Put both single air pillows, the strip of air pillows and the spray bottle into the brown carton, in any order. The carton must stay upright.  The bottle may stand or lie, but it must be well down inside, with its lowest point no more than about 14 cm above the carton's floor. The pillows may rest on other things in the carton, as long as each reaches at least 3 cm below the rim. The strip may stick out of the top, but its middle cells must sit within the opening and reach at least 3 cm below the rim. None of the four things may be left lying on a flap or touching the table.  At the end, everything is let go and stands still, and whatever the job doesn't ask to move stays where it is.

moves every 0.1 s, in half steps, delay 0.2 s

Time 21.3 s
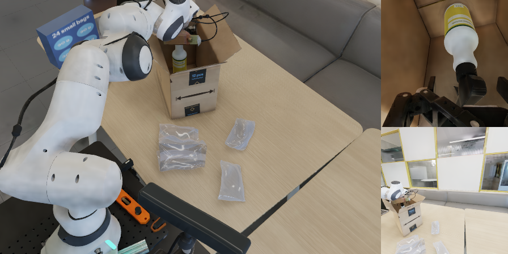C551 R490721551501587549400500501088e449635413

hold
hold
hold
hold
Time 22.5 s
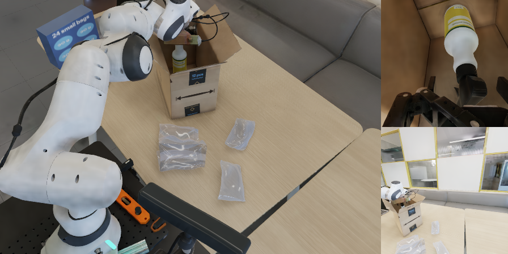C551 R490720551500587548400500501086e449632412

R481368395498510503492
R466390379496516505500
R455420371495522506500
R452448368495528506500
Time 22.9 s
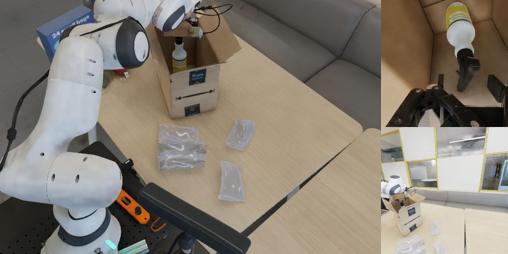C551 R491703544501587549400498505067e446617408

R462472391496524505500
R466474396496524505500
R470468397496524505500
R471456395499526504500
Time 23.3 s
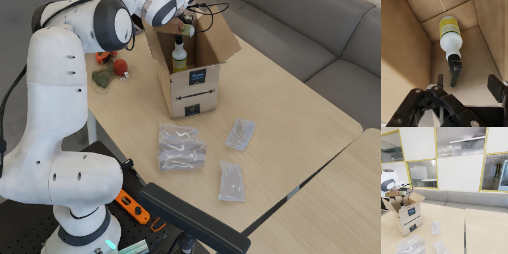C551 R485695531503589546402494517068e441599399

R475460413500520503500
R467446397499524504500
R464434379500528507500
R460432374501530506500
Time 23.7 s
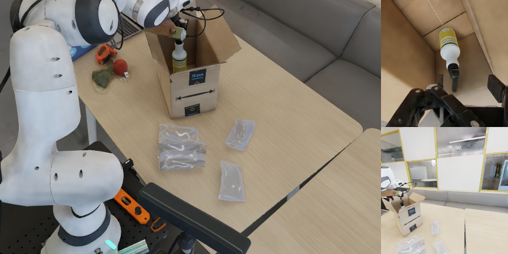C551 R482690520506590544404492528068e436589391

R455434378502526507500
R454440382502524507500
R463458409502518507500
R461472413504520508500
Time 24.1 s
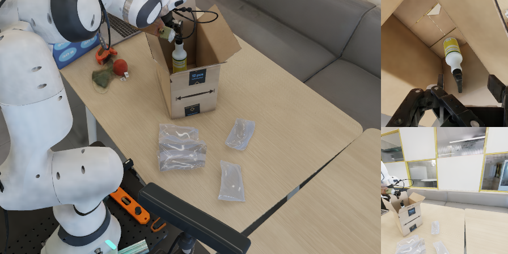C551 R478681505510591541409491541068e433579379

R459484411504522508500
R453488407504524508500
R457490427505518506500
R453502429506520509500
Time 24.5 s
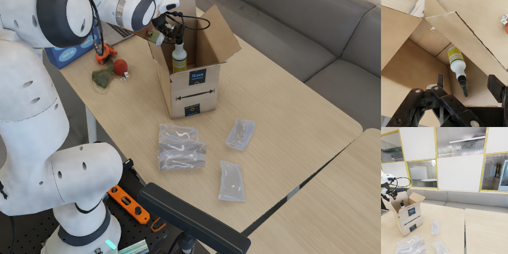C551 R474679493512592538415490552068e433573367

R450512430506526512500
R450520430506528512500
R445534433506530512500
R444542438508528513500
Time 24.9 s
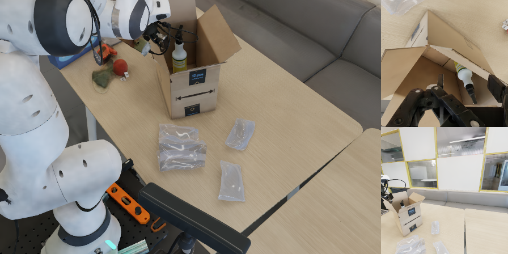C551 R469681482514593534423489563068e435570360

R443550439508528513500
R455536456507522510500
R463542459507522510500
R469548461506524512500
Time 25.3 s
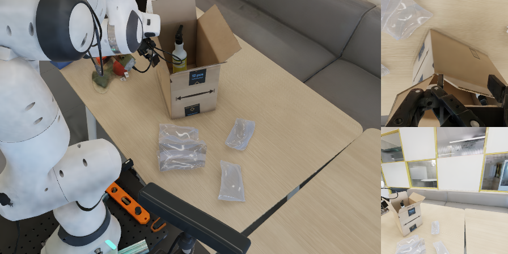C551 R463690473516594532434486574068e436568356

R470558457506528512500
R476546469506522509500
R492554471506522509500
R505562474506526509500
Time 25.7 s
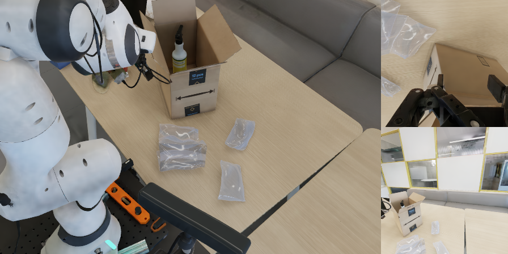C551 R460697466516594529444484581068e436569356

R516570472504530511500
R533574473503536510500
R544576475502538511500
R542564484503534510500
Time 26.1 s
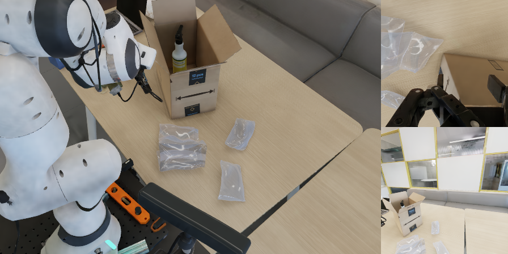C551 R461708459515595526458482589068e434570361

R551562489504532508500
R560560490504530508500
R567560491502530507500
R575560494502530507500
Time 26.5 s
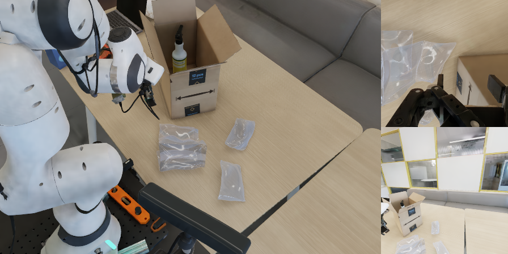C551 R468718455514597522477482596068e434573369

R578562499502528507500
R578560504504526505500
R564550508503520502500
R549550515504512501500
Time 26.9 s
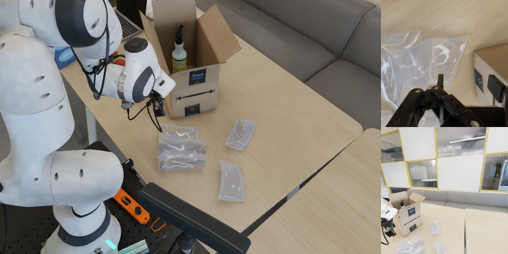C551 R478727451513598518494483598068e438577376

R533548520504506501500
R526546522504504501500
R524542521
R523536520
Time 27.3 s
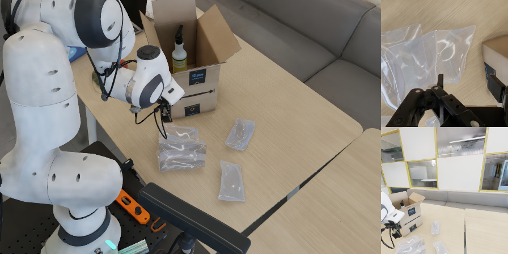C551 R483734450512598516501483599068e443582381

R521530519
R519524517
R518522516505500496500
R518520516
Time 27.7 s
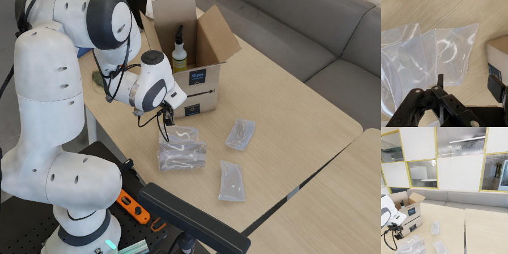C551 R485739451512598516502484599068e446585385

R518520516504500498500
R516516515
R515510514
R513506512506500499500
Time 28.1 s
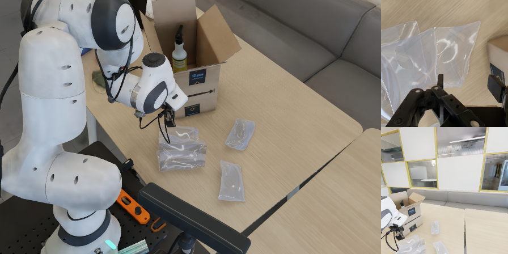C551 R486741451512598516503484599068e447587387

R510504513507500498500
R509502512507498498500
R510502510
R508502506
